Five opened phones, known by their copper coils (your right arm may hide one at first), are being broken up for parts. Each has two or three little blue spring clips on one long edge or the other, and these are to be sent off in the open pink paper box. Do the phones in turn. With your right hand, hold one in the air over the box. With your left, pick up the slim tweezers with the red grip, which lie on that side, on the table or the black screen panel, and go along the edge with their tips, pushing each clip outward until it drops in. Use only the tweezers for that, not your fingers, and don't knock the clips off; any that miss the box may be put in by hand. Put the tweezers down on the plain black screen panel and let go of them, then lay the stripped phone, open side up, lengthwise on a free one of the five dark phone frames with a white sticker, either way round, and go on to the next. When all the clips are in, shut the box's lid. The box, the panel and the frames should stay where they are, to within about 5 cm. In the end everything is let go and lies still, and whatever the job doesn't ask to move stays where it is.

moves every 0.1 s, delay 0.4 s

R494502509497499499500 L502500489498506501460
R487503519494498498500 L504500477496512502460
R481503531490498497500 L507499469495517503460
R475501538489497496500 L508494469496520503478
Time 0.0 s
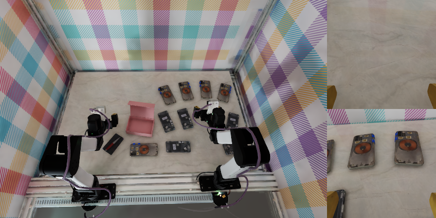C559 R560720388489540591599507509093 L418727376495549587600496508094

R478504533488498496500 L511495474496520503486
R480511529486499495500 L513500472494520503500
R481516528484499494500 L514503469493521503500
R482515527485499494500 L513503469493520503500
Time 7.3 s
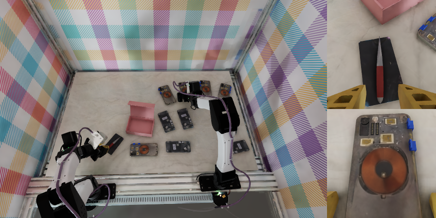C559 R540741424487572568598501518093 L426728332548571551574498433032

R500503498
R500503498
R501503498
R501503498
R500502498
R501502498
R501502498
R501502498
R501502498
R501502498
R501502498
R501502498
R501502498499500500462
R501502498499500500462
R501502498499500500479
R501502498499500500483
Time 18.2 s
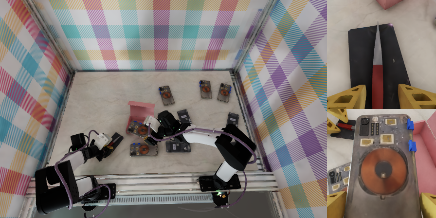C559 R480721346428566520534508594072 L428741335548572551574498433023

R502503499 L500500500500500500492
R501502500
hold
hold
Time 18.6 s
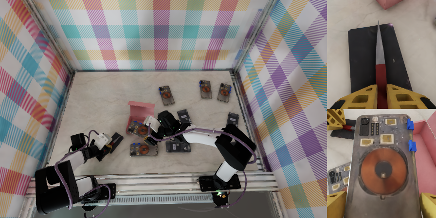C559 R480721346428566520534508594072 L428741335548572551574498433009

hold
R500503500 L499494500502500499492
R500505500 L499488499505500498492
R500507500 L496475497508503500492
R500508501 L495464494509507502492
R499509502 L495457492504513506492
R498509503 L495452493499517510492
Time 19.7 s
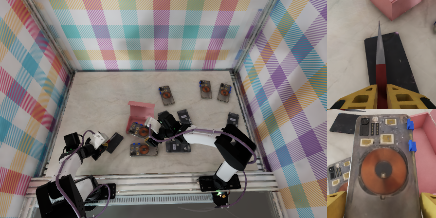C559 R481723345429568520534508594072 L424730336545569556571510431009

R497507503 L510466505489519518492
R497508503 L510470505488518519492
R498508502 L510473504487517520492
R499506502 L514474504488517520492
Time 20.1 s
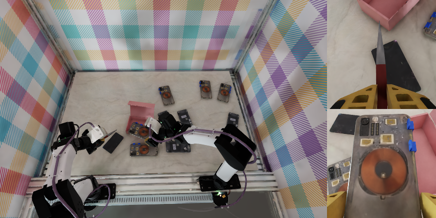C559 R481723345428567520534508594072 L424716339544577546555518418009

R500502501 L515473506490517520492
L509482500492512515492
L512492499493511514492
L515501498493510514492
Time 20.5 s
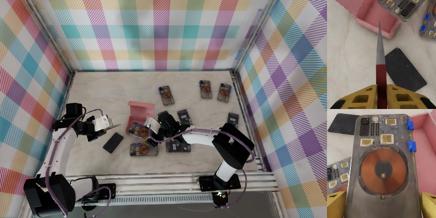C559 R481725346428567520534508594072 L430704346537586534534521408009

L520503501493511513492
L515500503495508511492
L506503502497503508492
L503506499497501506492
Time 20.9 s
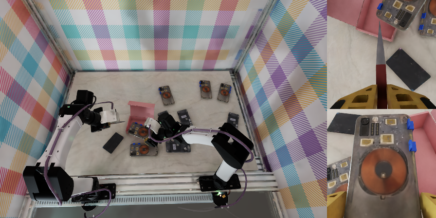C559 R480725346428567520534508594072 L435700349530591527520522404009

L502508498498500505492
L502510498497500504492
L502512498497500504492
L502513499497500503492
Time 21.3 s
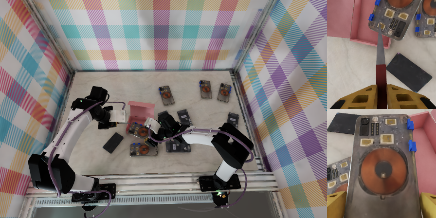C559 R480725346428567520534508594072 L441701351524594522508520402009

L503513500498500503492
L503512501498499503492
L502509501498499503492
L500507500
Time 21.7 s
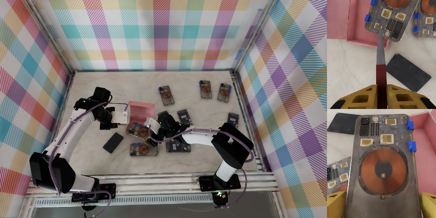C559 R480725346428567520534508594072 L442703350523595520506519402009

L498505500
L498504499
L498504499
L498504499
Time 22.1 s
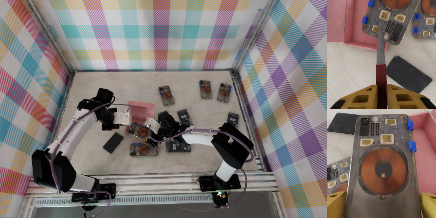C559 R480725346428567520534508594072 L444705351522596520505519402009

L499504499
L499502498
L500501498
hold
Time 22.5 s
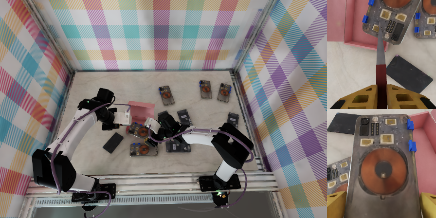C559 R480725346428567520534508594072 L443706351521596519505519402009

hold
hold
hold
L501506502
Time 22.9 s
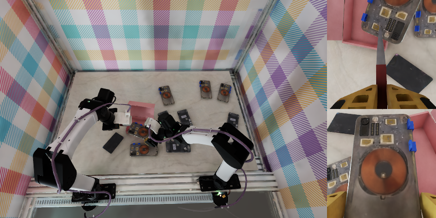C559 R480725346428567520534508594072 L443706351520596519506518402009

L502511505501500499492
L502512505
L503511508
L504506511
L504506512
L503504509
L504504509502499499492
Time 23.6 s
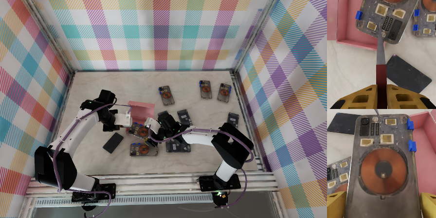C559 R480725346428567520534508594072 L443710351519597517506516401009

L504504509
L505505511
L504504510
L503501509
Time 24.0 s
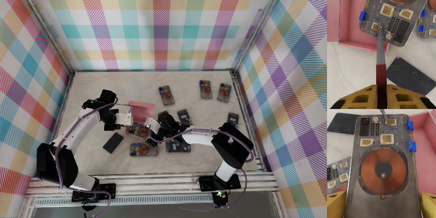C559 R480725346428567520534508594072 L444711353520596518506517402009

R498498501 L501499507
R497497501 L501498507
R497498501 L501498506
R497497501 L501498506
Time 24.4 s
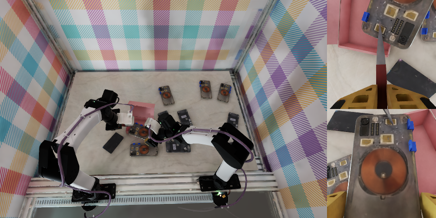C559 R481725346429568520534508594072 L445713354520597517506516402009

R498497501 L501498505
R498498501 L500498504
R498498501 L500498503
R497498500 L500498502
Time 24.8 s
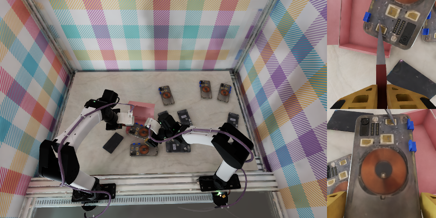C559 R481725346429568520534508594072 L445713354520596518507517402009

R498498500 L500498502
R498498500 L500498501
R498498500 L500498501
R498498500 L500498501
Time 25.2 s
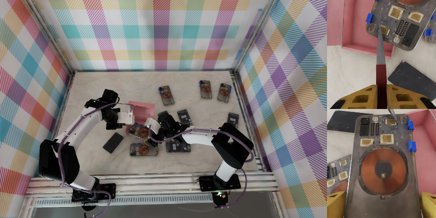C559 R481725346429568520534508594072 L445713355520596519507518402009

R498498500
R499499500
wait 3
L501501503
L502502506
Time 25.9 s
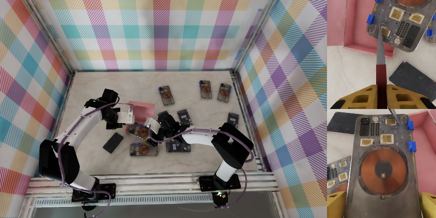C559 R481725346429567521534508594072 L445712356520596520507519402009

L503502508
L504503509
L504503510
L505503511
L505502511
L505502510
L506500509
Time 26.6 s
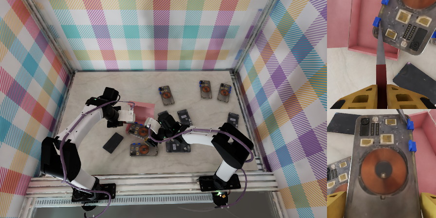C559 R481725346428567521534508594072 L446713359520596519507518402009

R501502500 L506499508
R501502500 L506499508
R501502500 L506500507
R501502500 L504501504
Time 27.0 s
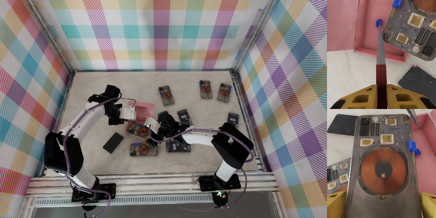C559 R480724346428566520534508594072 L447713362520596519507518402009

R501502500 L503501501
R501502500 L502501499
R501502500 L502501498
L502501498
